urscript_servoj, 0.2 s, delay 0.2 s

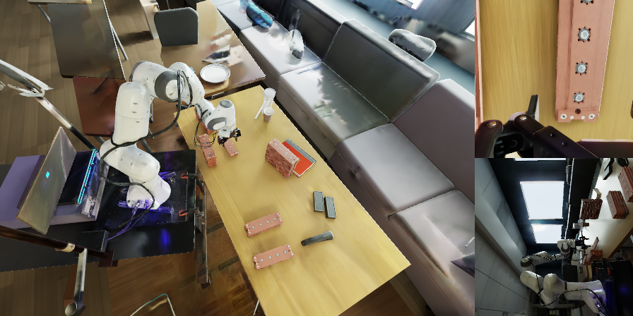R joints 56 35 -15 -128 20 162 92, 416 331 71, 3 0 -100, 93 38 2, 89. Camera 379 -481 1173, 6 53 -84, 100 -10 1
servoj([0.9850, 0.6140, -0.2547, -2.2408, 0.3551, 2.8250, 1.5987])
rq_move(0)

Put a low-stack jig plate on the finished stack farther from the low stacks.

servoj([0.9922, 0.6610, -0.2314, -2.1680, 0.3726, 2.7742, 1.6378])
rq_move(1)
